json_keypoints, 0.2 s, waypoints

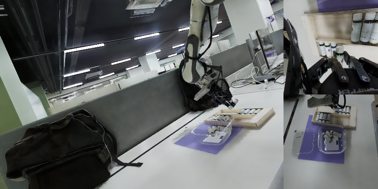R 526 -226 82, -44 -18 -88, 89 -19 -41, 22. Camera 70 572 362, 85 -52 -5, -50 -79 -37
{"arm": {"points": [578.5, -204.5, 187.3, 507.3, -222.0, 90.0, 544.7, -229.8, 73.1]}}

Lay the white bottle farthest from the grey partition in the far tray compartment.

{"arm": {"points": [601.7, -237.2, 162.2, 538.2, -257.7, 61.9, 556.0, -260.9, 53.3]}}
